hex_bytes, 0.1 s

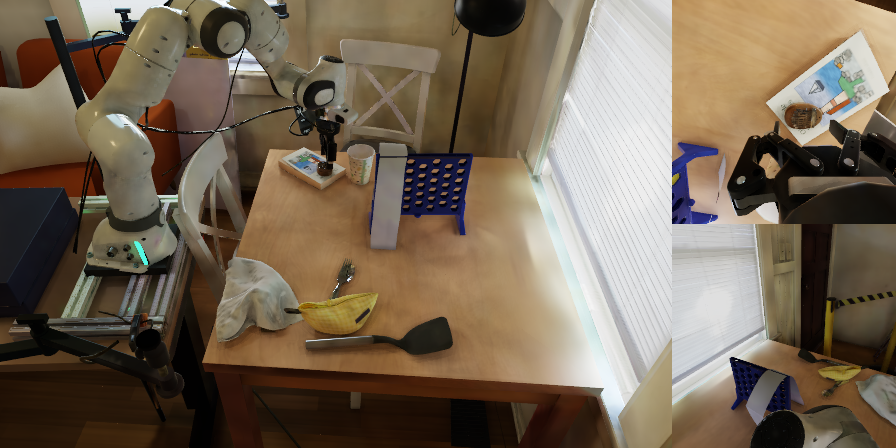R -35 946 1408, -6 100 -4, -21 3 98, 85. Camera 1009, 0 65 76, 100 0 0

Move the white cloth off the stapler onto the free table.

89478B77380080080005F
